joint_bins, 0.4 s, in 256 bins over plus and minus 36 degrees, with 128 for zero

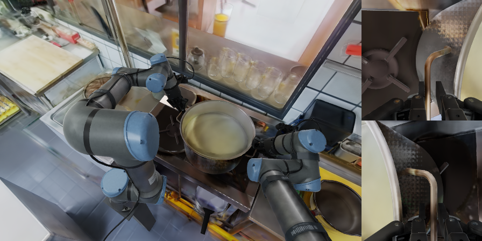R joints -62 -85 -126 -36 106 34, 457 -129 195, 19 41 -89, -2 -90 -43, 18. L joints -65 -90 -112 -79 68 28, 471 273 194, 0 -42 -91, -2 -91 42, 16. Camera -88 -62 1006, 50 31 -81, 53 -85 0

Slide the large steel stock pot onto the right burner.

126 127 129 126 128 127 93 128 128 128 128 129 128 45
